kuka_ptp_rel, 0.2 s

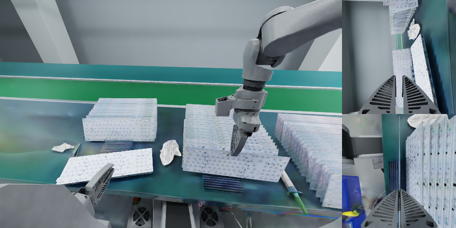R joints 49 -47 -139 -123 64 -55 50, 95 -207 155, -20 3 -98, 97 -13 -20, 3. L joints 163 10 -12 -136 83 -8 26, 42 241 128, 98 -17 -12, -11 8 -99, 17. Base. Camera -235 26 568, 81 0 -59, 0 -100 0

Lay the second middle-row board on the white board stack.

R: PTP_REL {A1 2.75, A2 -0.19, A3 0.17, A4 2.36, A5 0.03, A6 0.55, A7 5.93}
R: GRIP(0.0)
L: PTP_REL {A1 -1.14, A2 4.99, A3 -3.64, A4 2.59, A5 -0.61, A6 -4.33, A7 6.82}
L: GRIP(32.4)
